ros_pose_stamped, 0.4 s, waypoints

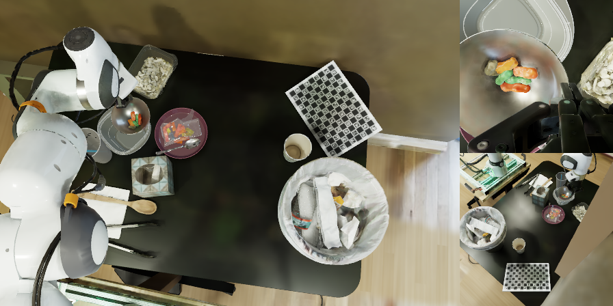R 674 170 170, 1 -3 -100, 96 29 0, 3. Camera 340 -230 1188, 21 5 -98, 20 -98 0
pose: {position: {x: 0.6738, y: 0.1702, z: 0.1702}, orientation: {x: 0.595, y: 0.804, z: -0.009, w: 0.012}}
gripper: {position: 0.0032}

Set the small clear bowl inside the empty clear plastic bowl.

pose: {position: {x: 0.6598, y: 0.1883, z: 0.1812}, orientation: {x: 0.627, y: 0.779, z: -0.004, w: 0.000}}
gripper: {position: 0.0004}
